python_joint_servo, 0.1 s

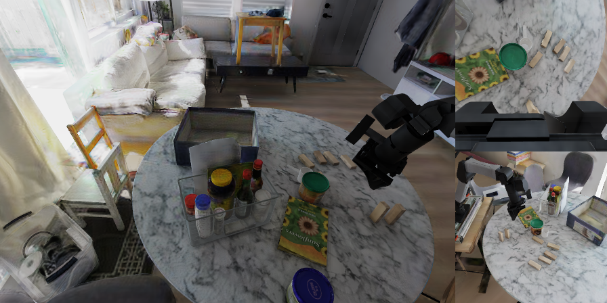R joints -16 123 118 -66 6 -25, 428 -159 159, 29 -19 -94, 10 -97 23, 55. Camera 370 455 587, 59 -51 -62, -63 -78 5
arm.servo_j([-0.275, 2.138, 2.066, -1.151, 0.109, -0.431])
arm.gripper.move(0.055)

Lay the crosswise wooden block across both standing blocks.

arm.servo_j([-0.331, 2.189, 2.082, -0.836, -0.037, -0.072])
